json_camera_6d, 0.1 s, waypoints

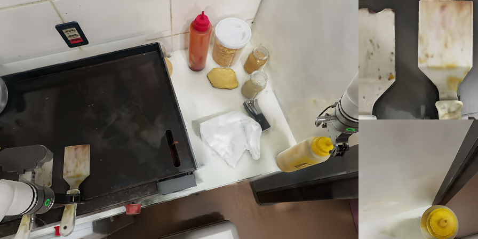R 368 45 572, 34 32 89, 5 93 -35, 62. L -296 223 642, 0 36 93, 99 -11 5, 52. Camera 893, 0 -35 -94
{"right": {"position": [0.368, 0.045, 0.572], "rotation": [0.940, -0.161, -0.300, 0.047, 0.935, -0.353], "gripper": 0.062}, "left": {"position": [-0.296, 0.223, 0.642], "rotation": [-0.124, -0.928, 0.353, 0.992, -0.114, 0.047], "gripper": 0.052}}

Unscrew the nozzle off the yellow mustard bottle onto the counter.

{"right": {"position": [0.367, 0.044, 0.571], "rotation": [0.940, -0.162, -0.302, 0.047, 0.934, -0.355], "gripper": 0.062}, "left": {"position": [-0.296, 0.223, 0.641], "rotation": [-0.124, -0.927, 0.354, 0.992, -0.115, 0.046], "gripper": 0.052}}
